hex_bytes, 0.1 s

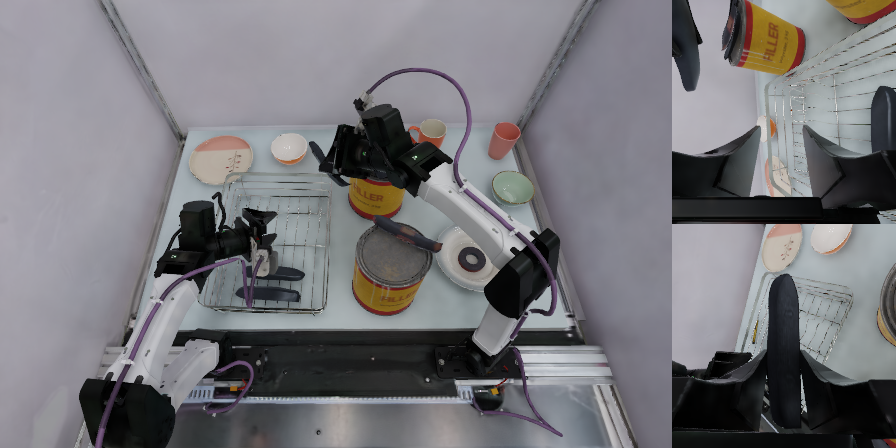R -26 644 538, -64 51 58, 75 58 31, 38. L -162 734 439, 81 39 44, -8 81 -58, 51. Camera 953, -2 86 52, 100 2 0

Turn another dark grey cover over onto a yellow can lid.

805848810746837771B877C686D8147657C275B68B
